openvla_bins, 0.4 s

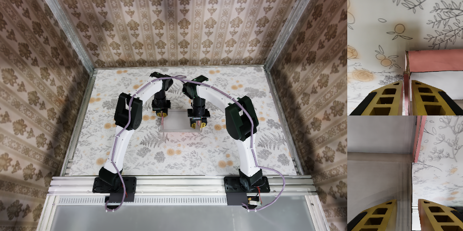R 121 54 952, 4 78 63, 100 -4 -1, 23. L -61 -2 1070, 6 70 71, 100 -1 -7, 5. Camera 946, -3 -50 -86

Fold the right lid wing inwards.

128 119 127 136 128 129 66 128 128 128 128 128 128 4
